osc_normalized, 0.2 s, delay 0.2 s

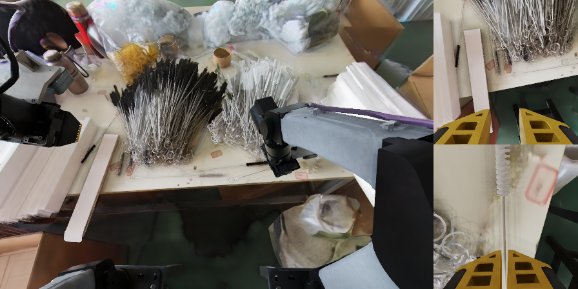R 298 -190 41, 9 -29 -95, -96 -28 0, 1. L 264 274 277, 38 0 -93, -14 -99 -5, 20. Camera 62 -23 570, 50 4 -87, 1 -100 -4

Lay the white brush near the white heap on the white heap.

[0.138, 0.038, 0.055, 0.005, -0.027, 0.128, 1.00, 0.001, -0.013, -0.085, 0.040, 0.041, -0.121, 0.59]
